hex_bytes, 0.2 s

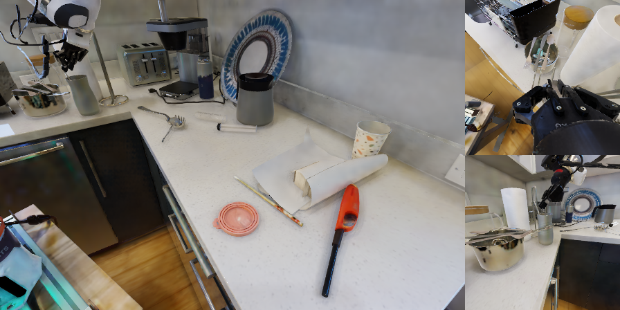R -668 211 957, -63 75 19, 30 0 95, 22. Camera 410, -1 56 83, 100 2 0

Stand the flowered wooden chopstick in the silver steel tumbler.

8007FB7E2800800800BEF
